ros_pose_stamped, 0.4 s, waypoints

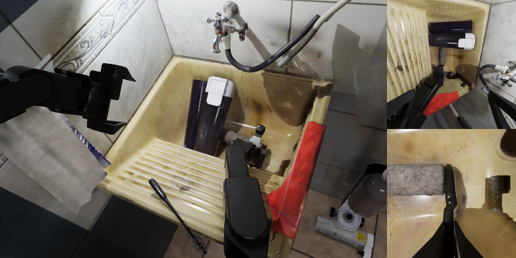R 660 -32 79, 37 -7 -93, -13 -99 2, 10. L 471 201 545, 57 -2 -82, 82 2 57, 99. Camera 211 -217 986, 44 41 -80, 43 -88 -21
right_pose: {position: {x: 0.6597, y: -0.0316, z: 0.0790}, orientation: {x: 0.979, y: -0.062, z: 0.190, w: 0.025}}
right_gripper: {position: 0.0104}
left_pose: {position: {x: 0.4711, y: 0.2007, z: 0.5452}, orientation: {x: 0.671, y: 0.680, z: 0.200, w: 0.220}}
left_gripper: {position: 0.0989}

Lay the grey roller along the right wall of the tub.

right_pose: {position: {x: 0.6598, y: -0.0316, z: 0.0786}, orientation: {x: 0.980, y: -0.061, z: 0.187, w: 0.019}}
right_gripper: {position: 0.0000}
left_pose: {position: {x: 0.4710, y: 0.1978, z: 0.5451}, orientation: {x: 0.671, y: 0.680, z: 0.200, w: 0.220}}
